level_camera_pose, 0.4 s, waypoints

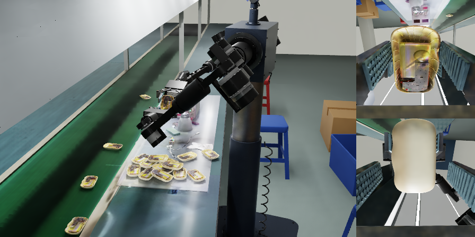R -45 544 1713, -23 13 -96, 97 6 -22, 79. L -54 577 1688, 21 18 96, -97 -5 22, 59. Base. Camera 851, 0 34 94, 100 0 0
R489636678477513404597506478079 L487644672521518596403495522059 B500500500

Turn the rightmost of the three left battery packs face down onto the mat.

R488637675477513403597506478069 L487644672521518596403495522054
